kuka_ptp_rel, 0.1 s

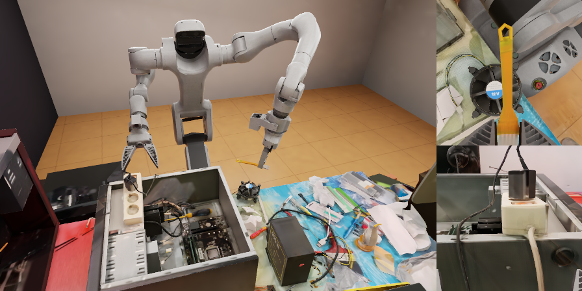R joints -144 4 9 -167 5 -23 6, 216 -263 184, 94 -1 -35, -1 -100 0, 119. L joints -67 52 149 -109 -32 -2 -66, 284 215 179, -11 -15 -98, -82 57 0, 21. Base. Camera 1148 -145 896, -81 17 -56, 20 98 0

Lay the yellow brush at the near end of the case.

L: PTP_REL {A1 -0.70, A2 -1.96, A3 -1.97, A4 -0.15, A5 -3.76, A6 4.48, A7 0.00}
L: GRIP(0.0)
